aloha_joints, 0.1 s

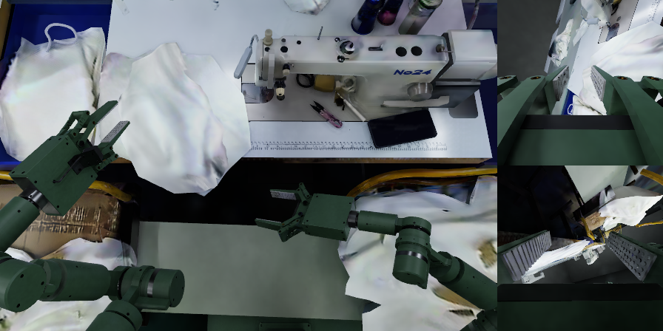R joints 130 -91 34 88 51 -52 8, 424 90 318, 19 85 -49, -83 41 39, 85. L joints -130 -103 83 -136 -8 118 80, 564 388 553, 83 -30 -47, -55 -28 -79, 38. Camera 289 130 1182, 27 0 -96, 0 -100 0
[-2.273, -1.798, 1.455, -2.380, -0.148, 2.054, 1.391, 0.44, 2.263, -1.583, 0.600, 1.544, 0.893, -0.901, 0.134, 1.00]

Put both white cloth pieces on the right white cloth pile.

[-2.273, -1.798, 1.455, -2.380, -0.148, 2.054, 1.391, 0.45, 2.270, -1.599, 0.564, 1.482, 0.944, -0.796, 0.298, 1.00]
